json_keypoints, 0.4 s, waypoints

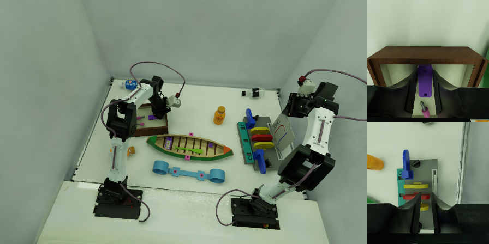R 386 -433 245, 71 11 -70, 7 -99 -9, 18. L 444 177 58, 7 -37 -93, -98 -20 0, 27. Camera -195 21 944, 56 2 -83, 7 -100 2
{"right": {"points": [300.7, -446.0, 328.4, 384.5, -414.0, 246.5, 387.1, -451.9, 243.2]}, "left": {"points": [435.0, 220.7, 168.9, 420.4, 172.0, 57.7, 466.7, 181.5, 57.5]}}

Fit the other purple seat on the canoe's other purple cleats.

{"right": {"points": [264.3, -372.1, 371.1, 357.0, -299.3, 337.4, 365.5, -339.9, 309.9]}, "left": {"points": [435.0, 220.7, 168.9, 433.8, 174.8, 57.6, 453.4, 178.8, 57.6]}}
